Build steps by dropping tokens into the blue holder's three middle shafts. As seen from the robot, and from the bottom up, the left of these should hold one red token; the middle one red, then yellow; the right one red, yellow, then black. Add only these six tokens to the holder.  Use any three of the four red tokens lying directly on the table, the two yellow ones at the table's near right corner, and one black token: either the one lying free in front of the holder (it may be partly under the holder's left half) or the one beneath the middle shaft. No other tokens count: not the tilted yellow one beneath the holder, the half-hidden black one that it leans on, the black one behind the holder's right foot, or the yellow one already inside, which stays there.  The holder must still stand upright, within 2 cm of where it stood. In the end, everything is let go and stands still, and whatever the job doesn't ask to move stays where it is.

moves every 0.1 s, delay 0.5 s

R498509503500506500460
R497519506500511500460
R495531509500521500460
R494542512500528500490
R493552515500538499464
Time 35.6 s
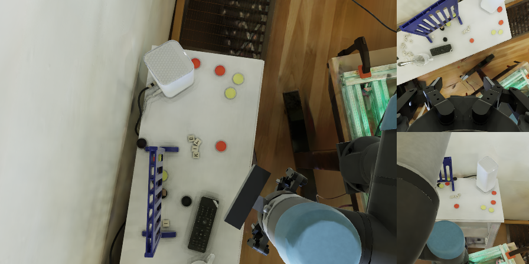C587 R531664226503600499549499587085

R492560518500544499478
R491567520501551499493
R490572521501555499495
R490576521501558499500
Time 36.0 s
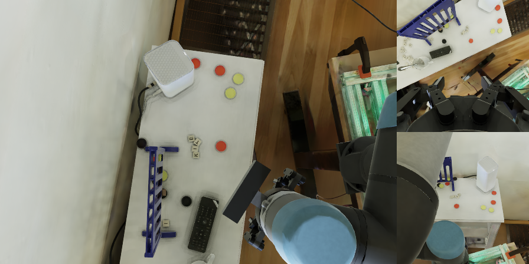C587 R530667227503600499556499583069

R490578521501560499500
R491580522501561500500
R491581522501561500500
R491582522500561500500
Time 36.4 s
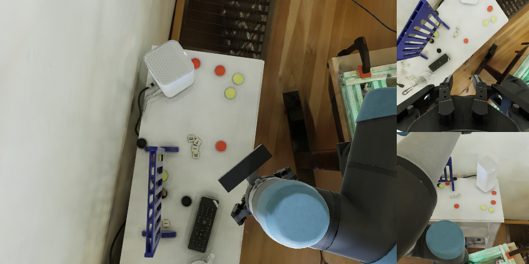C587 R528682232502600499584499554041

R491582522500561500500
R491581522500561499500
R492581522500561499500
R492580522500561499500
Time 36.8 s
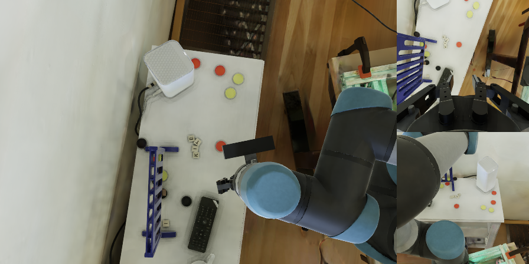C587 R525698236502600499599499513040

R492580522500561499500
R492578522501561499500
R492576521501560499500
R493572520501557499500
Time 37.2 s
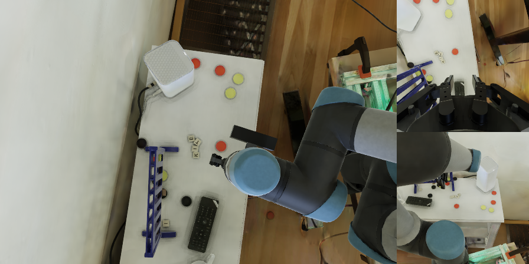C587 R521717242500600499593499463040

R494568519500554500500
R495562516500547500500
R496556514500541500500
R498547509500531499500
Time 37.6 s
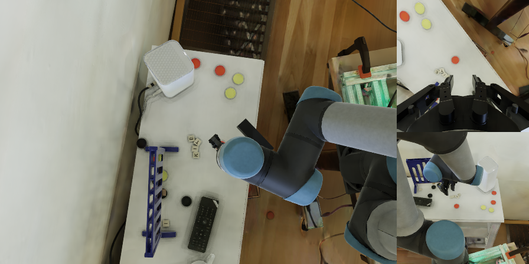C587 R518735248500600499563499423040

R499539507500524499500
R500528504500515499500
R501520502500510499500
R502512501500505500500
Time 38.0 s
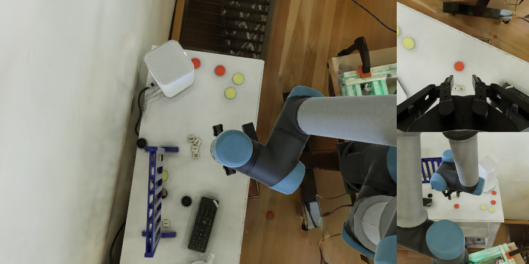C587 R516752252499600500523500403040

R502507500
R502504500
R502503500
R503502499
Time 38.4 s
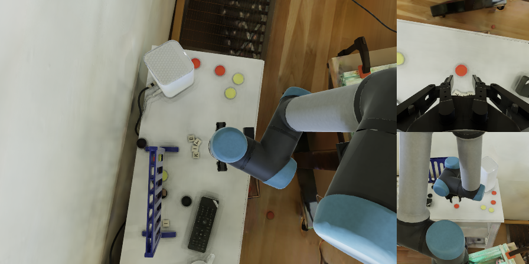C587 R515761254500600500502500400040

R503502499
R503501499
R502501499
hold
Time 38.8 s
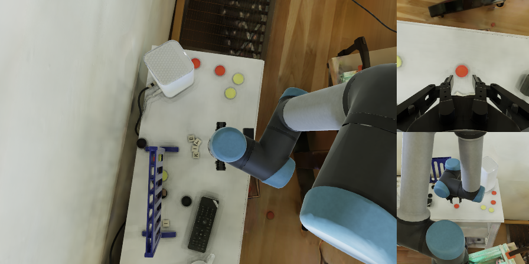C587 R515763255499600500499500400040

hold
hold
hold
R499503501
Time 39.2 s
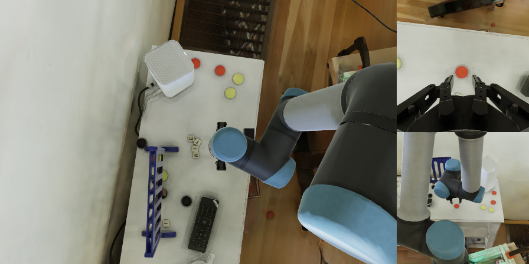C587 R515764255500600500498500400040

R500506501
R500510502
R501513503
R501514503
R501514503
R500512502
R499510502
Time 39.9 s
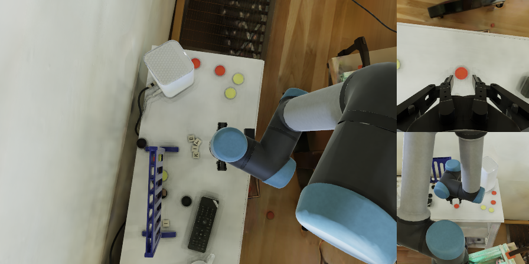C587 R516764254500600500498500400040

R499507501
R498505501
R498503501
R498502501
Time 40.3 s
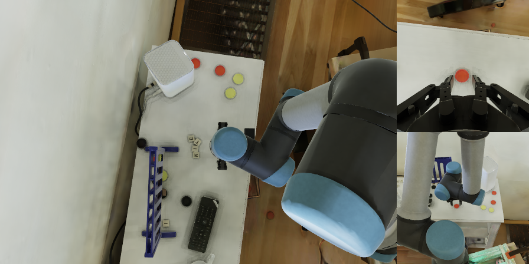C587 R516768255500600500498500400040

R498501501
R498500502
R498500501
R498499501
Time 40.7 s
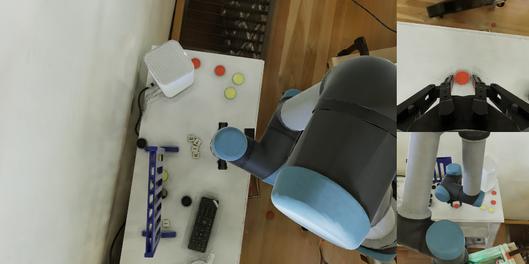C587 R517770255500600500498500400040

hold
hold
R500499500500500500491
R500499500500500500491
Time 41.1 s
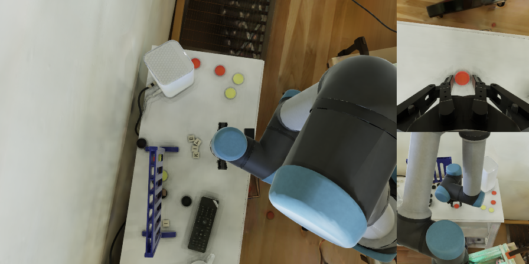C587 R516770255500600500498500400040

R501499500500500500491
hold
R500499500500500500495
hold
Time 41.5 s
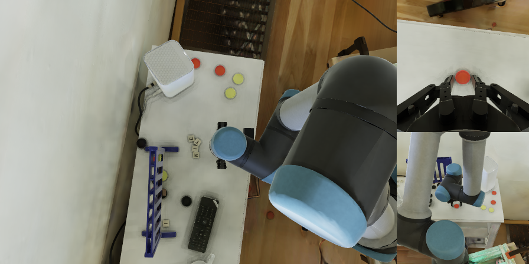C587 R516770255500600500498500400040

hold
hold
R498492498500500504469
R496483496500500508470
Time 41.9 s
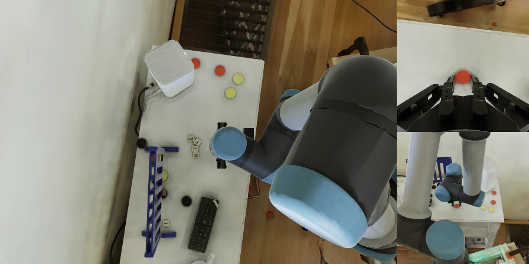C587 R516770255500600500498500400031

R489473490500500514470
R483465485500500519490
R476457477501500525471
R470451471501501529471
R466443465501501533471
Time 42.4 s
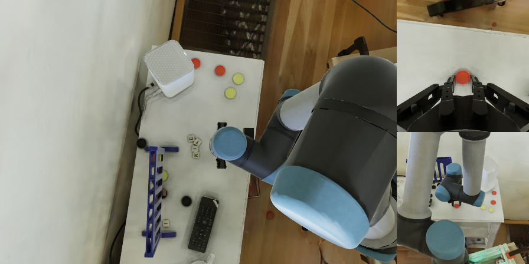C587 R516769255499600500498500400031

R464438460501500536490
R464433457501500538490
R465430455501500539490
R467427454501500540490
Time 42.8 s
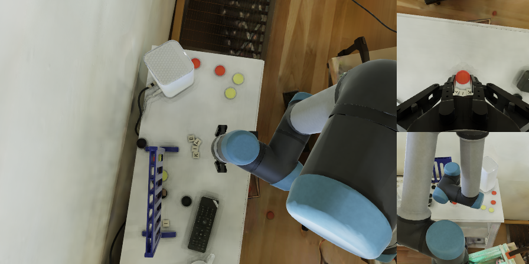C587 R512762252485599500498500400030

R468426454500500540490
R470425454500500540490
R472425454500499540490
R472427455500499540490
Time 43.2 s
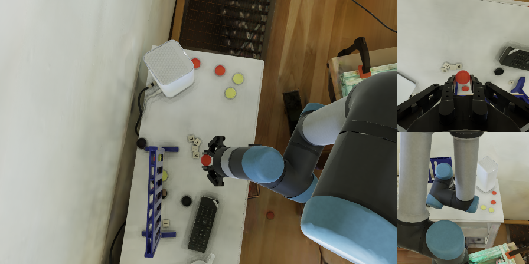C587 R503748244457590502497501400030

R472428457500499541490
R471434460500500540490
R471440463500500539490
R470451467500500536490
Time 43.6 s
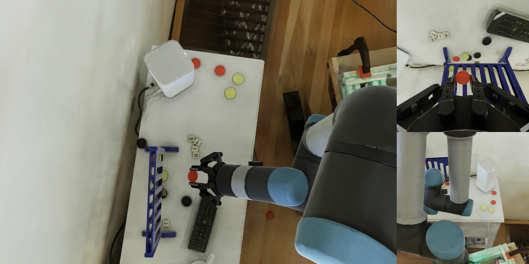C587 R495730233430571503497501400030

R469460470500500534490
R468473474500500530490
R467484478500500527490
R470495484500500522490
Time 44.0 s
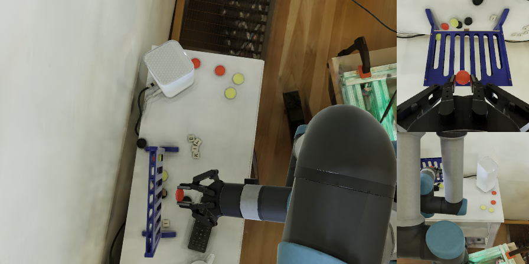C587 R488713223410544503497501400030

R473503488500500517490
R480506493500500511490
R486507496500500507490
R492506497500500504490
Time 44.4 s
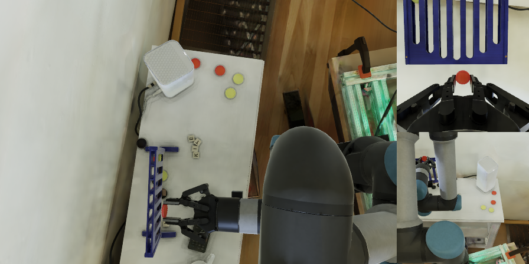C587 R480702216401517503497500400030

R496504498
R498503499
R499502499
R500502499
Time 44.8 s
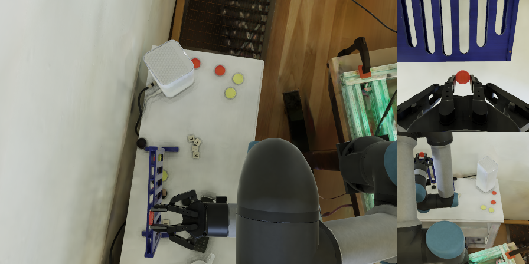C587 R473701213400501503497500400030

R500502499
hold
hold
hold
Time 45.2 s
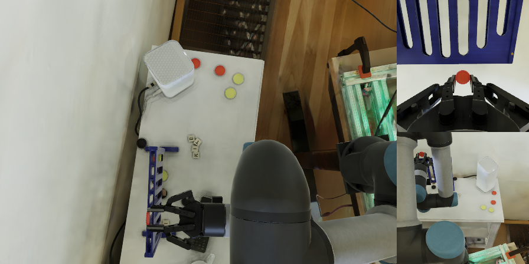C587 R472702213400499503497500400030

R500503500
R500505500
R500508500
R501510499
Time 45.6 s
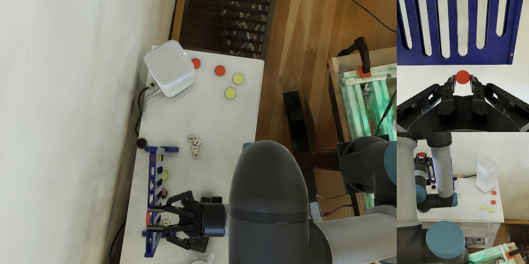C587 R472702213400498503497500400030

R501510499
R501509500
R500508500
R500507500
R500506500
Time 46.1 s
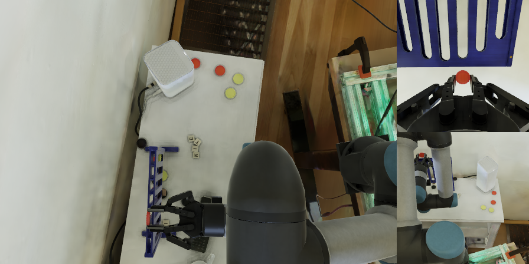C587 R472703212400498503497500400030

R500505500
R500503500
hold
hold
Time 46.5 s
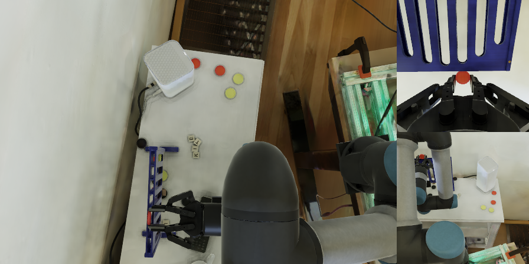C587 R472706212400498503497500400030

hold
R500500500500500500514
R500500500500500500511
R500499500500500500511
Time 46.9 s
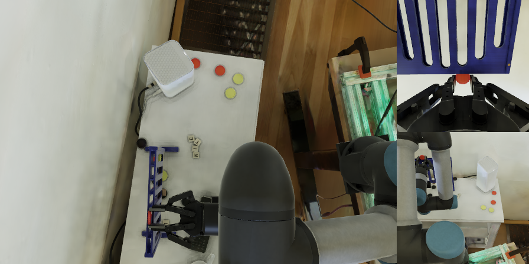C587 R472707212400498503497500400030

R500499500500500500511
R500500500500500500511
R500500500
hold
